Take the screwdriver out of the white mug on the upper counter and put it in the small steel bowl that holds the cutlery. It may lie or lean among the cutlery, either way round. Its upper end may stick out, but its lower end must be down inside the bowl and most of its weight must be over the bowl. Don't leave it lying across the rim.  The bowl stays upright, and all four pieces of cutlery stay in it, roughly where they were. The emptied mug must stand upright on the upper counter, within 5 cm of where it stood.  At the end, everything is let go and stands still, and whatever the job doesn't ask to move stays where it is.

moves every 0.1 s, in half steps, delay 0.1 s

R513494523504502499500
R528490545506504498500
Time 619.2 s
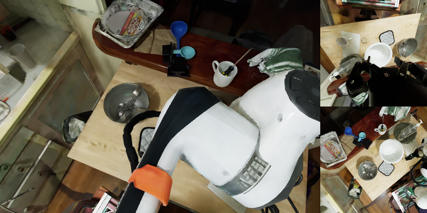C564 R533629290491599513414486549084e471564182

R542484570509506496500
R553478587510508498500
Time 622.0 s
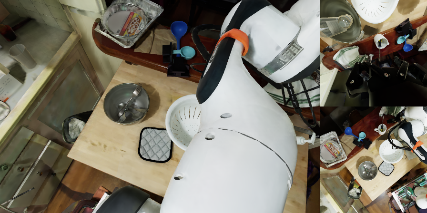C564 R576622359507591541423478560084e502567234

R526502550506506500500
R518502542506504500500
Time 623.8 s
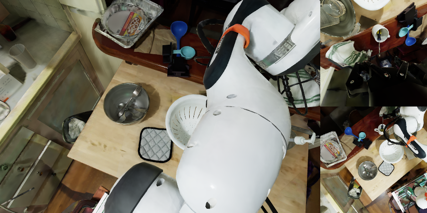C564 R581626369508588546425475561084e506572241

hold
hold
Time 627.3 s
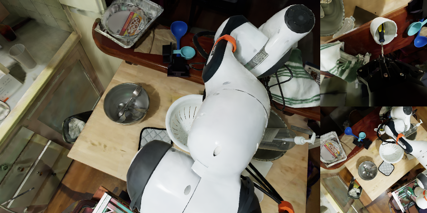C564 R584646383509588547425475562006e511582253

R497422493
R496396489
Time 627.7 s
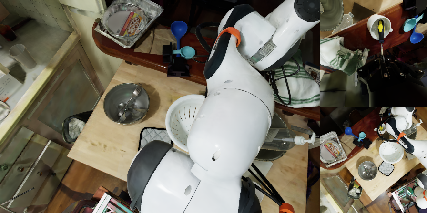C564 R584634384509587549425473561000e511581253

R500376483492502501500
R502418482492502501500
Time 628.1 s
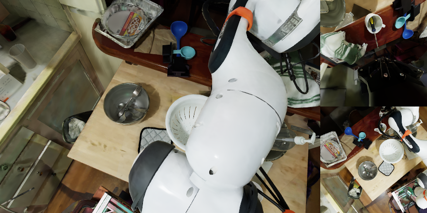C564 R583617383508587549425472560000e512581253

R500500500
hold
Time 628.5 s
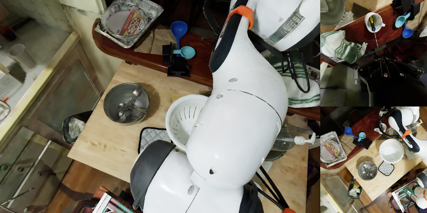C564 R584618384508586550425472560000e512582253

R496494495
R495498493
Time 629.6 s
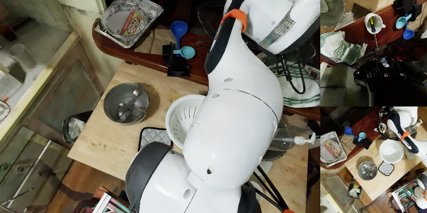C564 R581623384511587549424476560038e510580252

R483588485493492471508
R490590491492490469500
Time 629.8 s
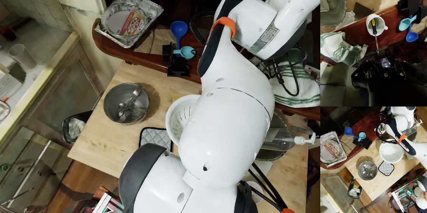C564 R580629384515587547422481559051e508579251

R497586499494492474492
R502578506495494482500
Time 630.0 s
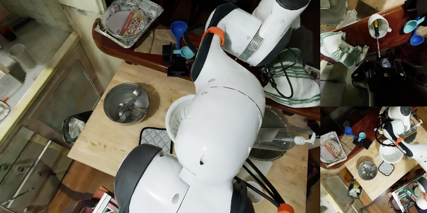C564 R580636385520587546420487558045e507578251

R508566510498496488500
R515558516498498490500
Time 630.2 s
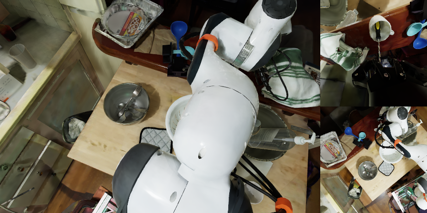C564 R579641385520587545419489558043e506579252

R515546518501498491500
R515536518501496491500
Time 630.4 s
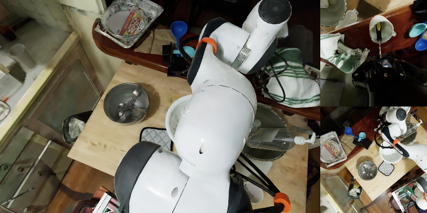C564 R580645386521587545419489558043e507580253

R512522515501496491460
R509512512501496491460
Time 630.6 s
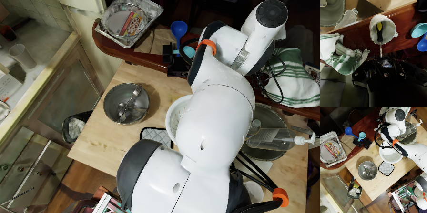C564 R580647386521587545419489558040e507581254

R508504510501496491460
R508502510499496492470
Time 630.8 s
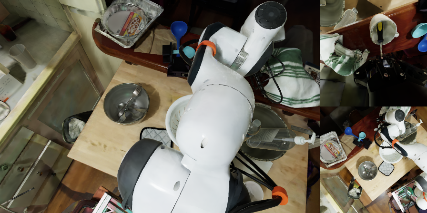C564 R581648386521587545419489558021e507581255

R507502508499496492479
R507502508499496492488
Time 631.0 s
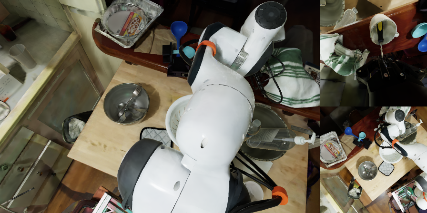C564 R581648386521587545419490558007e507581255

R505502509500496494493
R505502509500498496494
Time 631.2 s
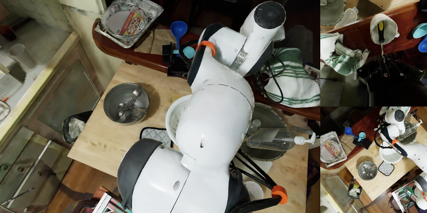C564 R581648387522586545419491557007e507581255

R505502507501498497494
R504502505
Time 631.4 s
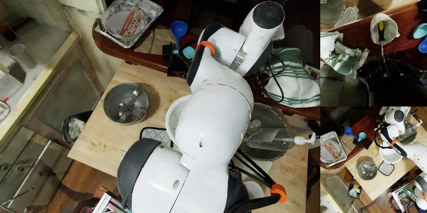C564 R581648387523586545418492557007e507581255

R503502503
hold
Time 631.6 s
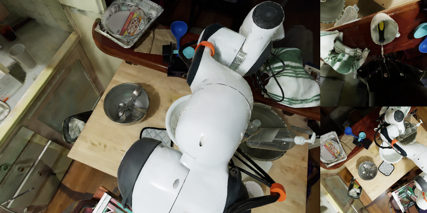C564 R581648387523586546418492557007e507582255

hold
R499496498
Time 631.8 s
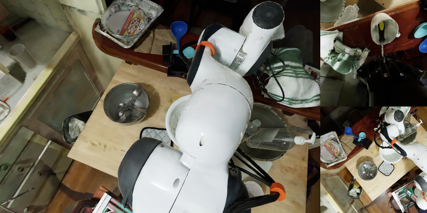C564 R581648388523586546418492557007e507582255

R499492496
R499478496
R499466496
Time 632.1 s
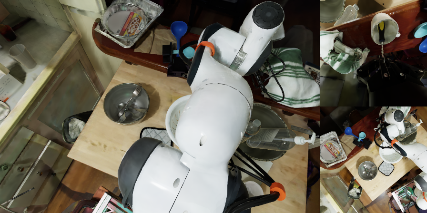C564 R582647388523586546418492557006e507582255

R499440496
R496420495
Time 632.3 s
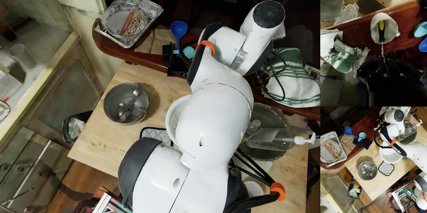C564 R582645388524585547418492556006e507582255

R495394493
R495376491
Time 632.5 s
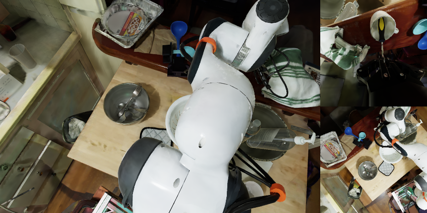C564 R583639389524585547418492556006e507582255

R496370489
R496370489
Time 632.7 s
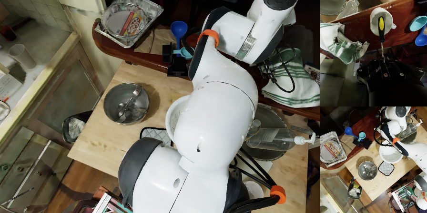C564 R583630390524585547417492556006e508582255

R495408487
R498446488
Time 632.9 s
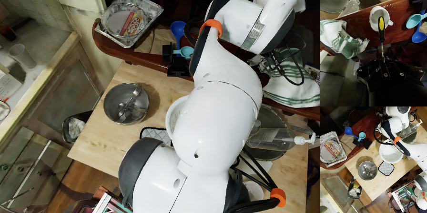C564 R582621390524585547417492556006e508582255

R498480488497504503494
R500498489497504503494
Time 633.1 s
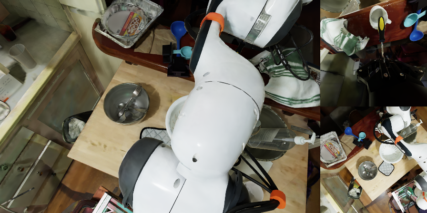C564 R582619389524585548417492555006e508582255

R500500489495504504494
R498498490497504503494
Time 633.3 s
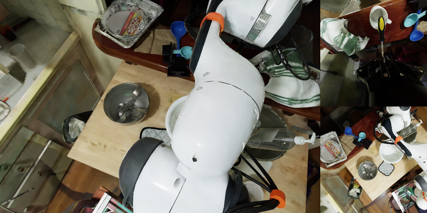C564 R582619389524585547417493555006e508582255

R498494490
R497492493
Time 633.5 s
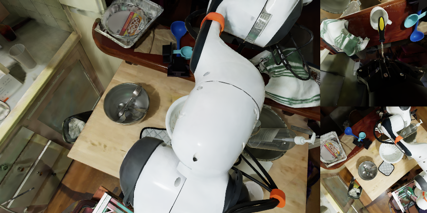C564 R582619389524585546418493556006e508582256

R497496493
R496496495
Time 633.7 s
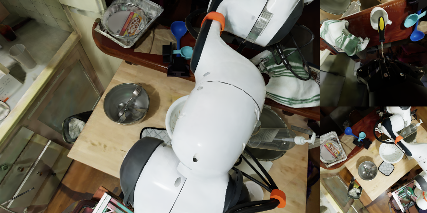C564 R583619389524586546418492557006e508582255

R497498497
R495498498
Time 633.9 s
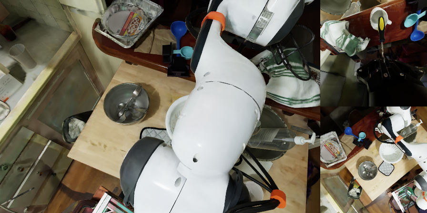C564 R583619388524586546418492557006e508582255

R495498498
R495500498
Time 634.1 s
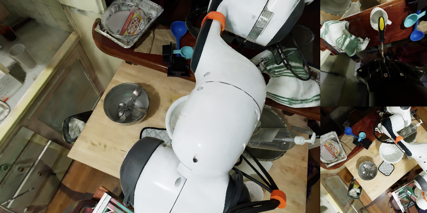C564 R582619389524586546418492557006e508582255

R497500497
R499500496
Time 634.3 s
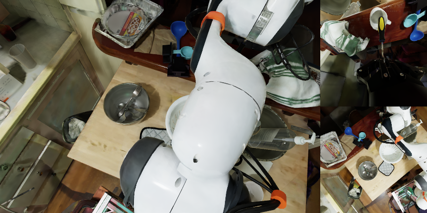C564 R582619389524586546418492557006e508582255

R499500496
R499502496
R499502496
R499504496
R499504498
R499502498
